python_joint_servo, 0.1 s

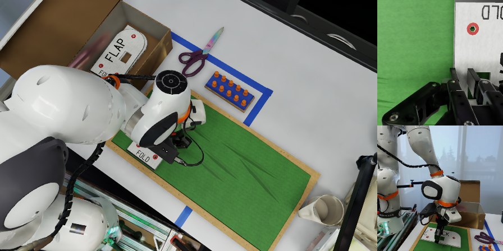R joints 16 3 -31 -161 -1 153 -5, 307 -94 38, -20 2 -98, 17 99 -1, 19. Camera 142 -297 1051, 22 17 -96, 45 -89 -5
arm.servo_j([0.273, 0.054, -0.544, -2.805, -0.012, 2.676, -0.094])
arm.gripper.move(0.019)

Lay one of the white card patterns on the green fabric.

arm.servo_j([0.278, 0.038, -0.548, -2.818, -0.014, 2.680, -0.104])
arm.gripper.move(0.000)
